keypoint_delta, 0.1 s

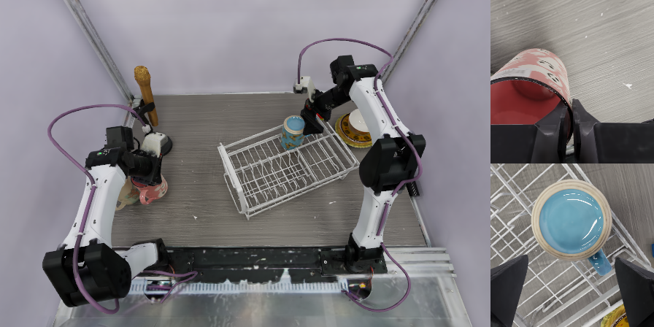R 198 672 545, -61 78 16, 28 2 96, 89. L -299 712 351, 20 89 41, 94 -6 -34, 6. Camera 856, -2 87 49, 100 2 0

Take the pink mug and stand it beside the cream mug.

R500500500499500496501500504 L500503497495501499506500496
